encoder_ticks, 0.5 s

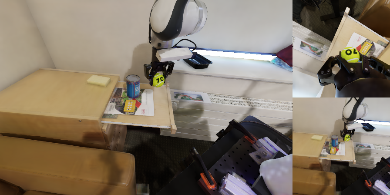R joints -7 22 9 -133 -6 152 15, 514 25 91, -3 0 -100, 17 99 -1, 61. Camera 140 356 407, 62 -45 -64, -54 -84 6
1966,2294,2153,539,1977,3780,2221,61

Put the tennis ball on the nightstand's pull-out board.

2060,2380,2129,535,1924,3889,2336,21
